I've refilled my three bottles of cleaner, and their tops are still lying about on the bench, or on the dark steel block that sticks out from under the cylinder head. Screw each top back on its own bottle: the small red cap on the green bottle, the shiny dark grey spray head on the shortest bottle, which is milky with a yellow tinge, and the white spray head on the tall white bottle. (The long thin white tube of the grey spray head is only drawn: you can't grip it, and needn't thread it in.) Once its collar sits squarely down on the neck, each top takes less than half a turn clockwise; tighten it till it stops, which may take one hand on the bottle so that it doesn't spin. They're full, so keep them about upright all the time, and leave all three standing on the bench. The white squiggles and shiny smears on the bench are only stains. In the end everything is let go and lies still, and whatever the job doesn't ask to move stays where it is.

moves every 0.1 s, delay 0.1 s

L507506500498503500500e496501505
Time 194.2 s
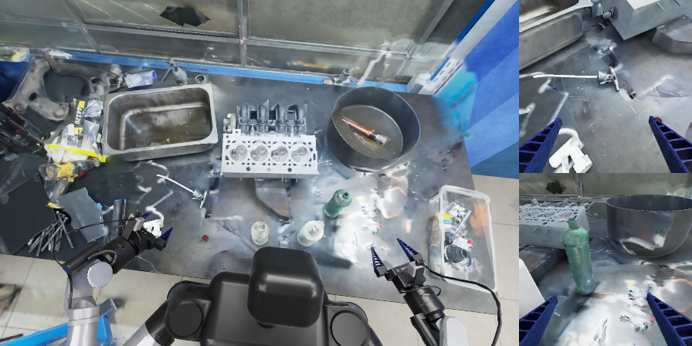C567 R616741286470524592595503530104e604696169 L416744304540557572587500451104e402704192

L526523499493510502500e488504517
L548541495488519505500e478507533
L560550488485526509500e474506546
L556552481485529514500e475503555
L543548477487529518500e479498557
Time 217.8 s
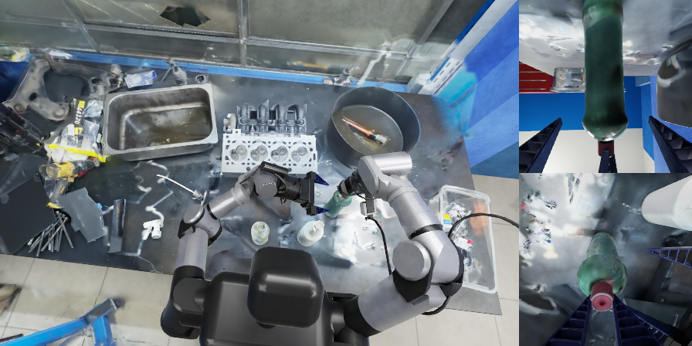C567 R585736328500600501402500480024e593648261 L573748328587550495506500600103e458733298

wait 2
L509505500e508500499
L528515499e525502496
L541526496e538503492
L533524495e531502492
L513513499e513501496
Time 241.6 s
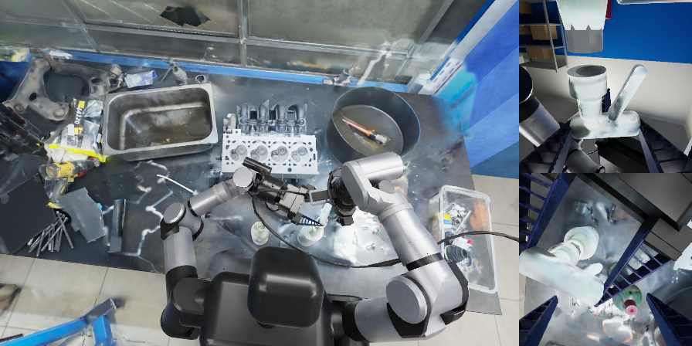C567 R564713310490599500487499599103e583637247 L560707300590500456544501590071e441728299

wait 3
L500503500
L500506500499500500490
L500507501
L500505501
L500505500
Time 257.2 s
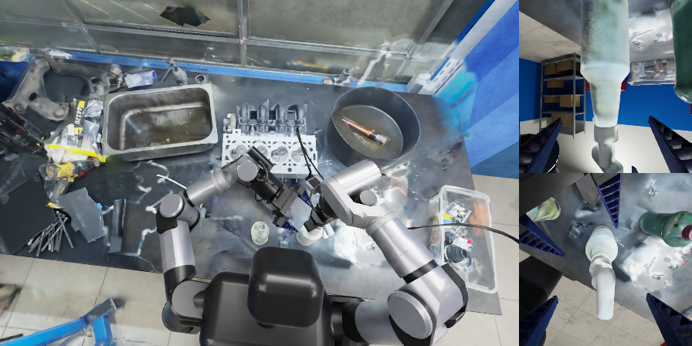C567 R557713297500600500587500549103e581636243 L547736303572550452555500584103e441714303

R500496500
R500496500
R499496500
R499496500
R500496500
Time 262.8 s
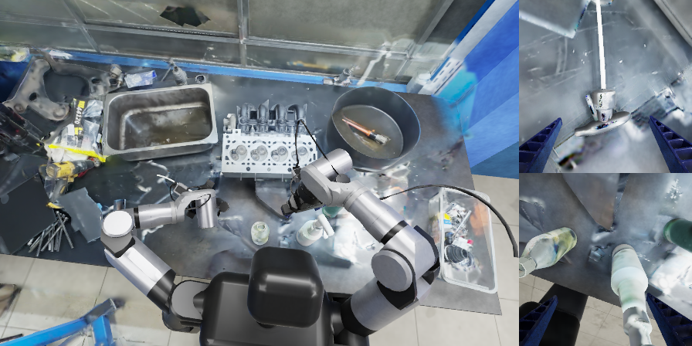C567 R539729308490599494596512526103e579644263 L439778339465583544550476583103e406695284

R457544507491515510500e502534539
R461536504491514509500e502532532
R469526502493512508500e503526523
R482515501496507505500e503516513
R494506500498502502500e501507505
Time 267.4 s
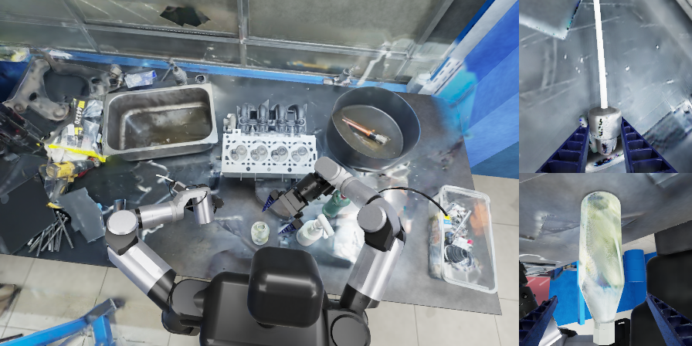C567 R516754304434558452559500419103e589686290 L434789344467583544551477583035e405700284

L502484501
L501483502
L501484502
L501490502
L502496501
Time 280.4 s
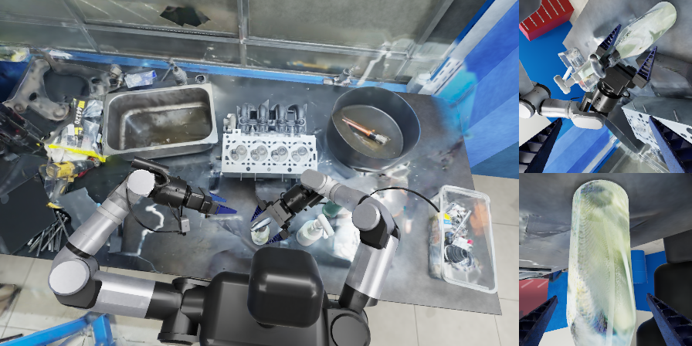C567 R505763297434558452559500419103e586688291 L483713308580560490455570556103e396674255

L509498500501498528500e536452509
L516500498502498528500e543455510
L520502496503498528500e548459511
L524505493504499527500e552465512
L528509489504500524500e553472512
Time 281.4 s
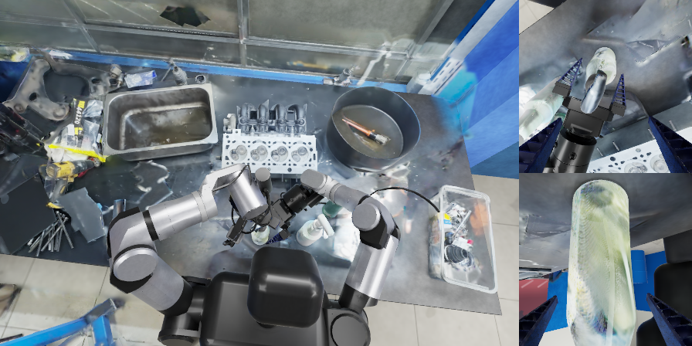C567 R505763297434558452559500419103e586688291 L504721300506600499416505554103e441642267

L510506493501501504500e515499503
L504502498e506500501
hold
hold
hold
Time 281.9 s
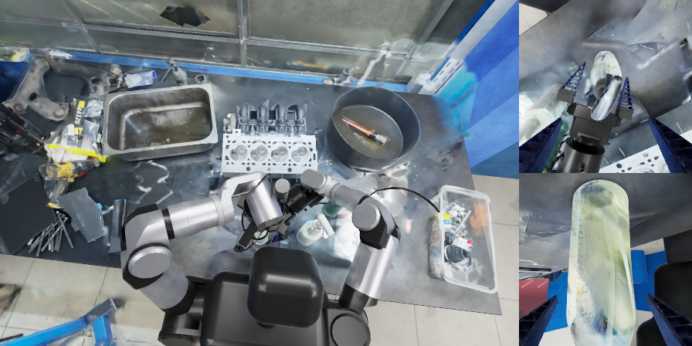C567 R505763297434558452559500419103e586688291 L507723298500600500416500555103e447641268

hold
R500500500500500500460 L500506500500500500460
R500500500500500500460 L500512500500500500460
R500500500500500500460 L499515499500500501470
R500500500500499500460 L499515499500499501489
R500500500500499500460e492495502 L500516499
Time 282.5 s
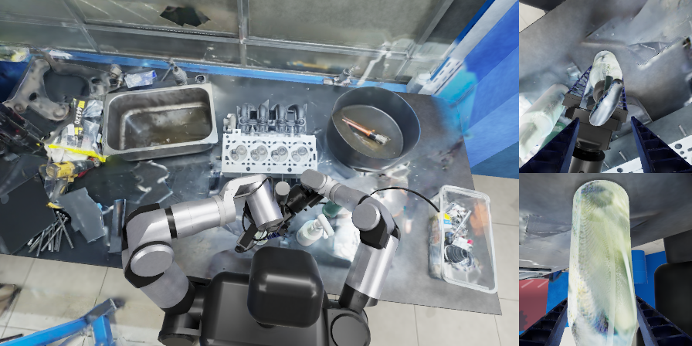C567 R505763297434558452559500419070e586688291 L508727298500600500416500554061e448642269

R500500500500500500460e492493501 L500515499e498506510
L499509499e496506509
L500508498
L500509499
L500510499
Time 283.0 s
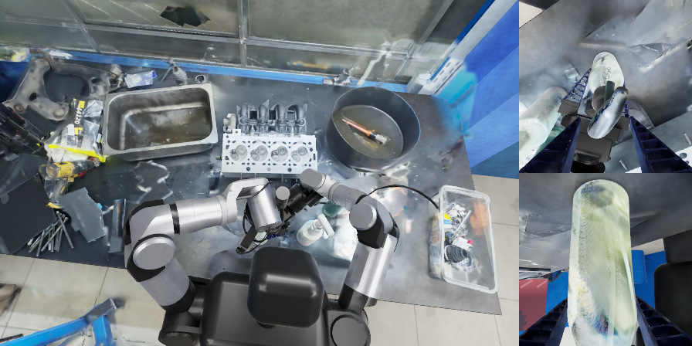C567 R505763297434558452559500419069e585687292 L508733298500600500416500554059e448643272

L499510500
L499510500
L499509499
Re494496501 L499507499e497505507
Re494496501 L499507500e497506508
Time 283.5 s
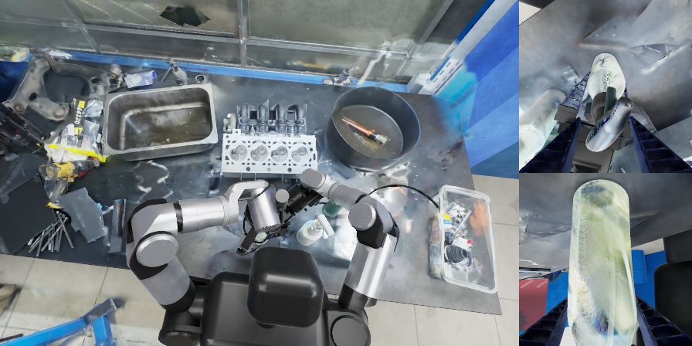C567 R505763297434557452559500419069e584686292 L508737298500600500416499554059e449644273

L500506498
L501505499
L501504499
L500505499
L500505499
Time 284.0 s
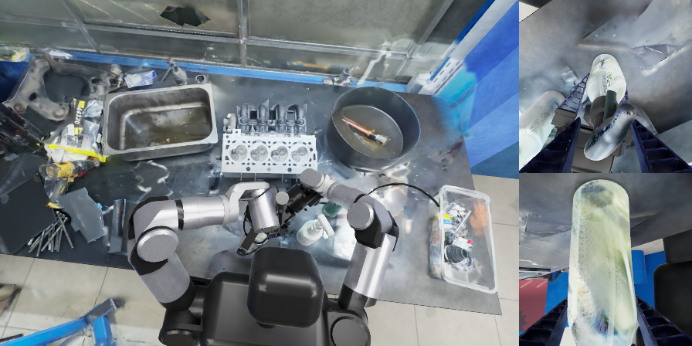C567 R505763297434558452559500419069e583686292 L508739298500600500416500554059e448646276

L499504500
L499504500
L499504499
L499504499
L500504500
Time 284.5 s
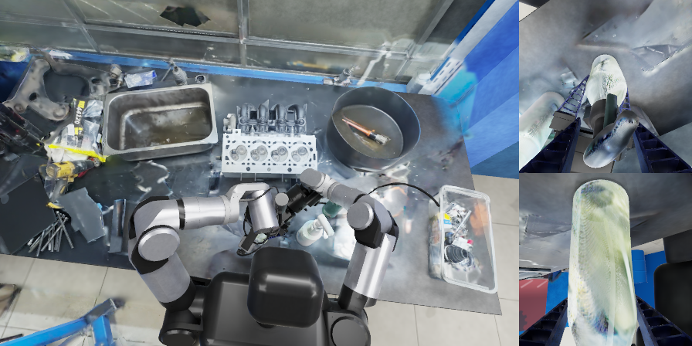C567 R505763297434558452559500419069e583685292 L508741298500600500416500554059e449646276

L500504500
L500504500
L499504499e497503504
L499502499500500500460e497503504
L500500498499501499460
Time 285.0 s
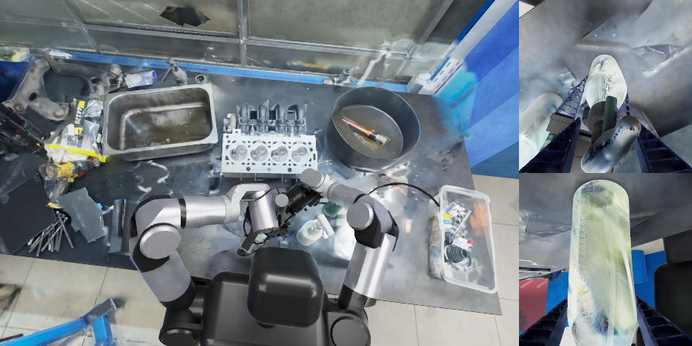C567 R505763297434558452559500419069e583685292 L508743298500600500416499554052e449647277

L500500499500500500460
L499501500500500500465
L499500500500500500465
L500500499500500500465
L500501500
L500503500
L500503500500509500490
L500502500500517500490
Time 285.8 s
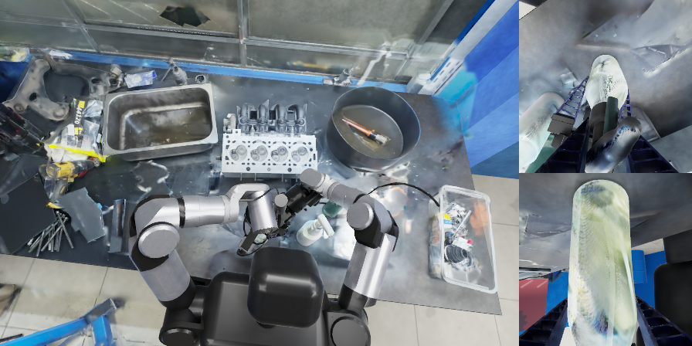C567 R505763297434558452559500419069e583685292 L508743298500600500416500554036e448647277

L499502499499526500490
L499502499499534500490
L499502499499535500490
L499502499500535501490
L499502500500535501490
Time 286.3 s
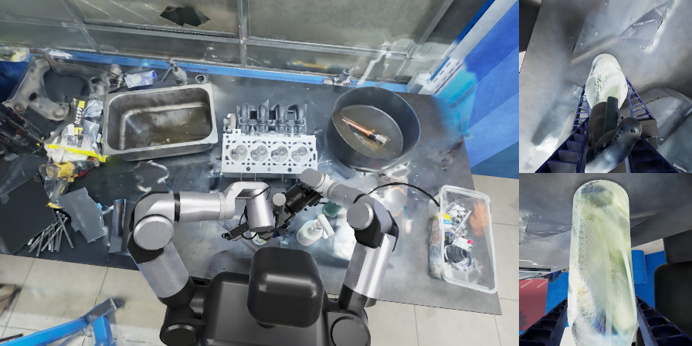C567 R505763297434558452559500419069e583685292 L508743298501600501461500592036e445651282

L499502500499535500490
L499502500499535500490
L499502501500535501490
L499502501500535501490
L499502501500536500490
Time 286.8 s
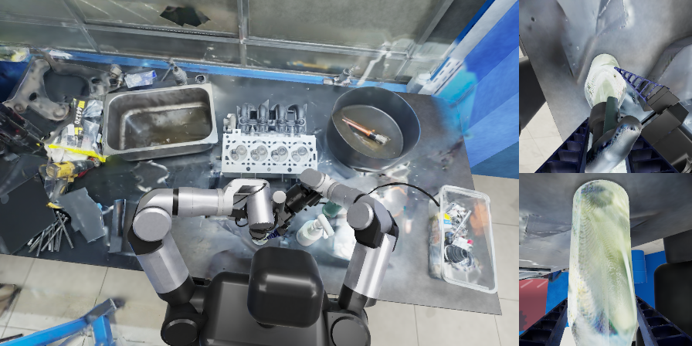C567 R505763297434558452559500419069e583685292 L508743297500600500522500598036e443656286

L498502501500520500490
L498502502500503501490
L499501502
L499501501
L498501501
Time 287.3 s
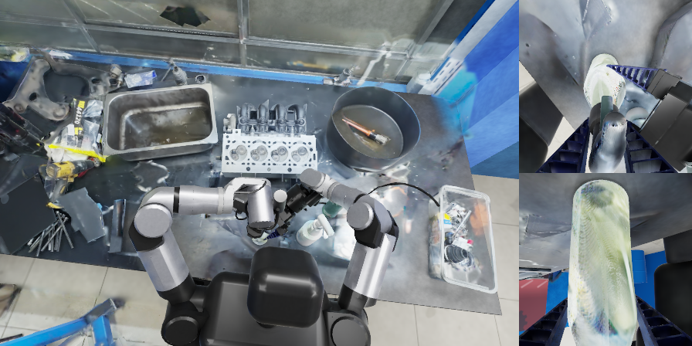C567 R505763297434558452559500419069e583685292 L508743297500600500551500586035e443658288

L498501502
L499501502
L499501501
L499501501
L499501501
L499501501
L499501501
L499501501
L499501501500510500490
L499501501500521500490
L499501501500524500490
L500501501500523500490
L500501501500513500490
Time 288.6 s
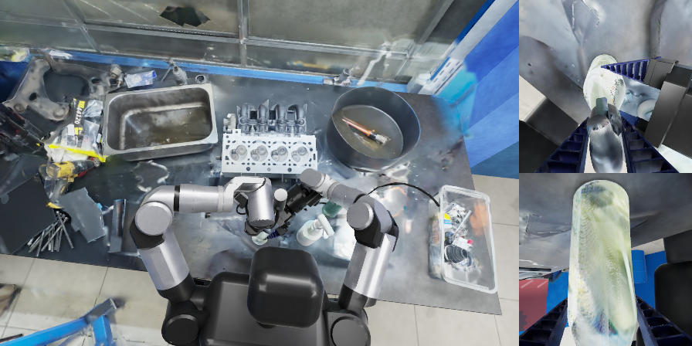C567 R505763297434558452559500419069e583685292 L508743297500600500570500571037e443660290

L500501500500503500490
hold
hold
R500500500500500500535 L501500500500500500523
R500500500500500500535 L501500500500500500523
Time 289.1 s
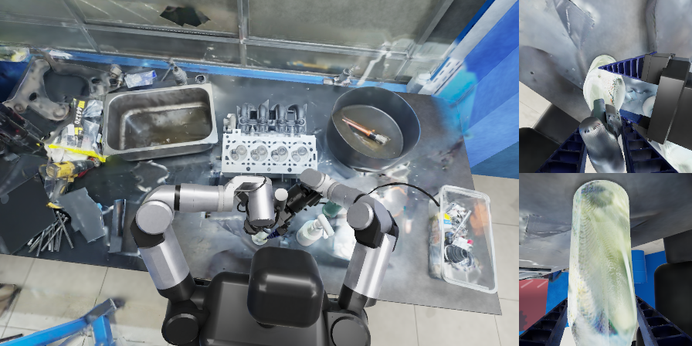C567 R505763297434558452559500419069e583685292 L508743298500600500578500563036e443661290

R500500501500500500529 L501500500500500500519
R500500501500500500509
hold
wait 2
R504496503 L500494500
R508493506 L500488500
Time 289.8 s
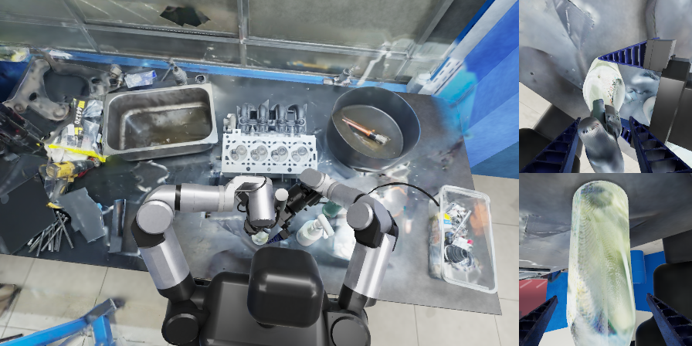C567 R505763297434558451560500420103e583685292 L508744298500600500578500563058e443661290

R510491508 L501484501
R510491507 L501484501
R510491507 L501485500
R507494506 L501489500
R507494506 L501488501
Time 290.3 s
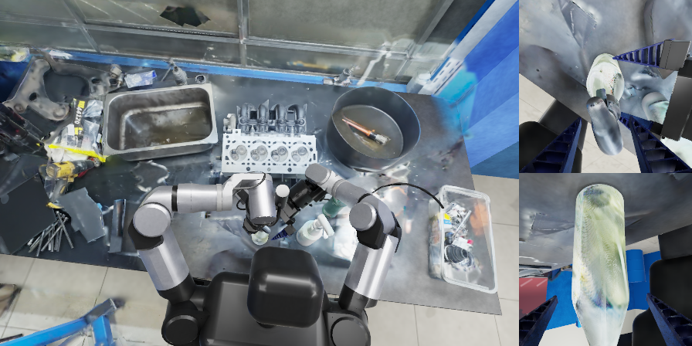C567 R510759300434557451560500420103e584684291 L507737297499600499578501563058e443659289

R509492506 L501486501
R510491508 L502484501
R510491508 L501484500
R510491508 L501484500
R507494506 L501489501
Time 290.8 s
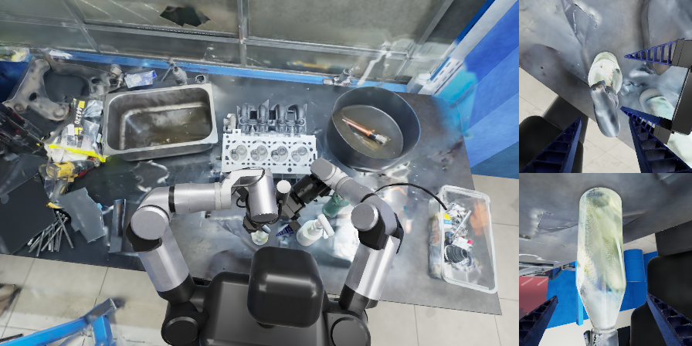C567 R514755303434557451560500420103e585683291 L508731297499600499578501563058e443657287

R503497503 L501492501501500499540
L500494500500500500540
L500494500500501500531
L501494500500501500512
L501494500
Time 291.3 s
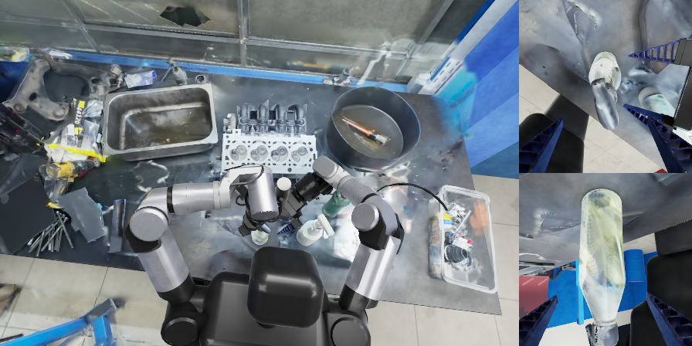C567 R515754304434558451560500420103e585683290 L507727298499600499578501563101e443656287

L501495500
L501496500
L501496500
L501496499
L501495499
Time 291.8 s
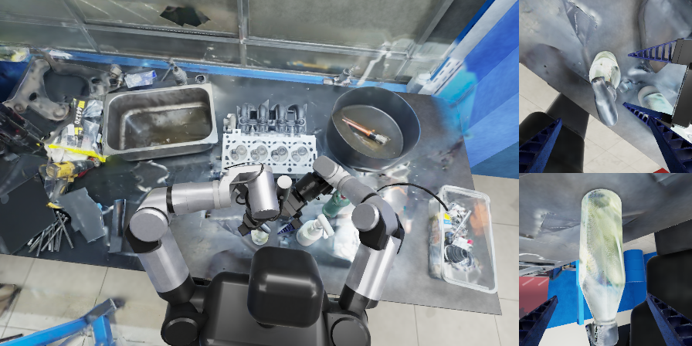C567 R515754304434558451560500420103e586683290 L508725298499600499578501563103e443656286

L501495500
L501496500
L500496499
L500495499
L501495500
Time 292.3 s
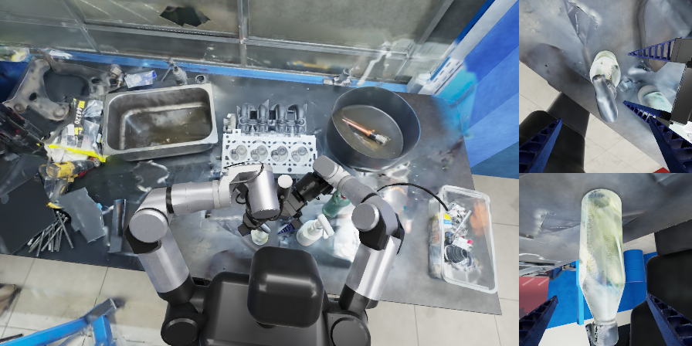C567 R515754304434558451560500420103e586683290 L507724298499600499578501563103e444655286

L501496500
L501498500e499495495
Le499496496
hold
hold
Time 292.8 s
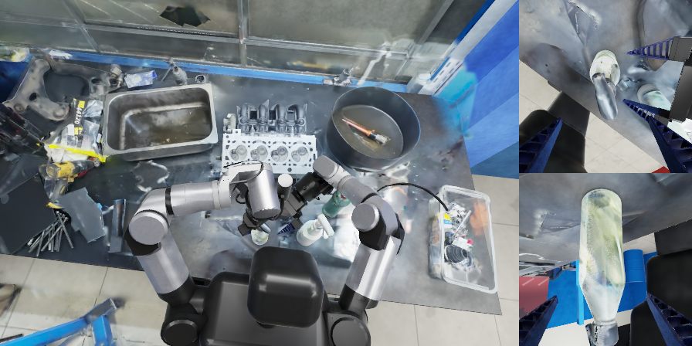C567 R515754304434558451560500420103e586683290 L508723298499600499578501563103e444654285

hold
hold
hold
hold
hold
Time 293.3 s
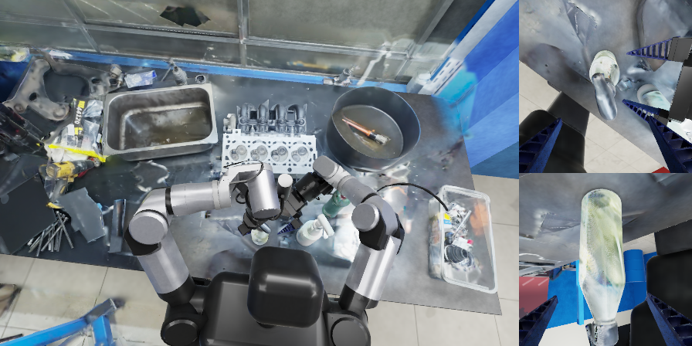C567 R515754304434558451560500420103e586683290 L508723298499600500578501563103e444654285

hold
hold
hold
hold
hold
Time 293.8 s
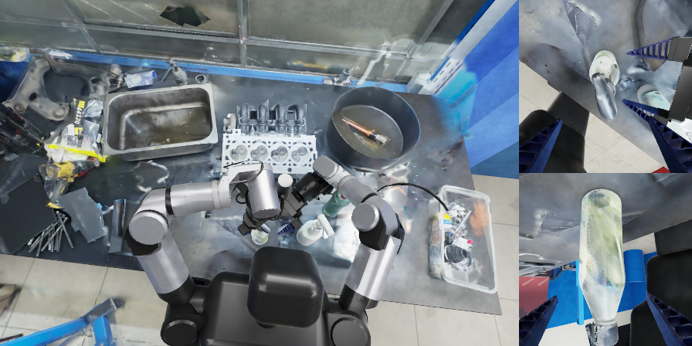C567 R515754304434558451560500420103e586683290 L508723298499600500578501563103e444654285

hold
hold
hold
hold
hold
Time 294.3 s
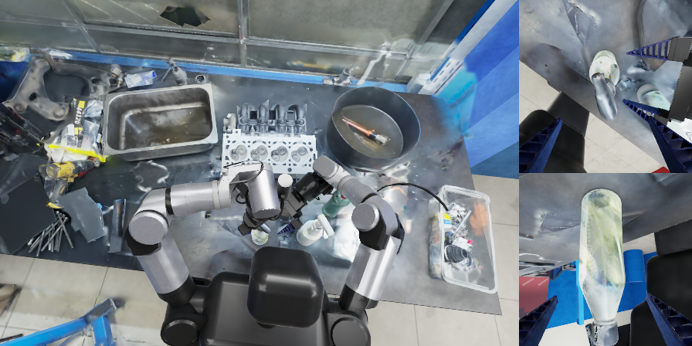C567 R515754304434558451560500420103e586683290 L508723298499600500578501563103e444654285

done
